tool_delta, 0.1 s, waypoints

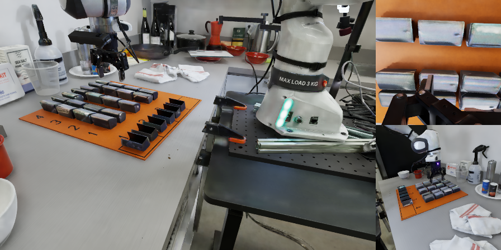R -269 266 783, 2 100 3, -93 0 36, 88. Camera 350, 3 50 87, 100 -5 0

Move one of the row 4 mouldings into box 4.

R503554499500482502501
